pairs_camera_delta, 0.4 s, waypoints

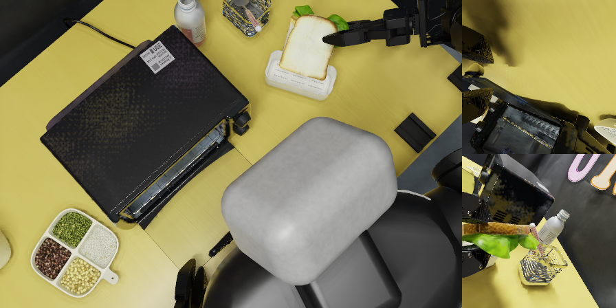R 207 -249 1094, -94 7 34, 26 -51 82, 23. L -74 244 1108, 13 -80 58, -40 -58 -71, 35. Camera 1173, 0 -19 -98

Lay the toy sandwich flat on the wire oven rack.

R: position x=+41 y=+25 z=-56 rotation rx=-7.4 ry=-3.7 rz=+6.0 grip=-23 | L: position x=+0 y=+0 z=+0 rotation rx=+0.0 ry=+0.0 rz=-0.1 grip=-2
